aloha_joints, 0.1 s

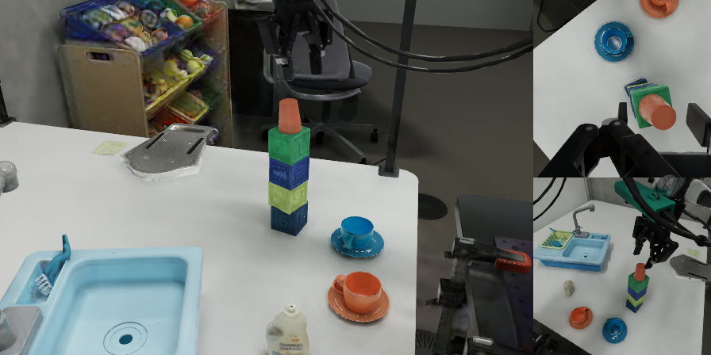R joints -11 23 -24 -106 11 112 -1, 482 -297 311, -19 17 -97, 62 79 2, 59. Camera 340 492 569, 22 -84 -50, -97 -25 0
[-0.190, 0.398, -0.421, -1.844, 0.195, 1.953, -0.019, 0.67]

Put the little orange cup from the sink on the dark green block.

[-0.174, 0.347, -0.434, -1.902, 0.152, 1.947, -0.009, 0.66]
